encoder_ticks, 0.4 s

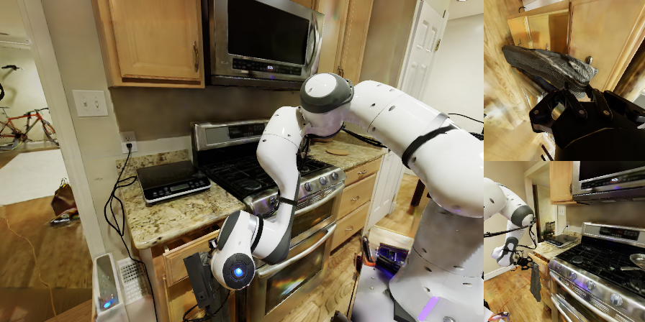R joints -19 61 43 -121 -127 106 -135, 567 137 -118, 65 -43 -63, 63 -18 76, 40. Camera 151 541 450, 56 -76 -32, -80 -60 1
1832,2744,2542,668,607,3250,515,40

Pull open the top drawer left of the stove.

1855,2729,2580,536,646,3167,615,0
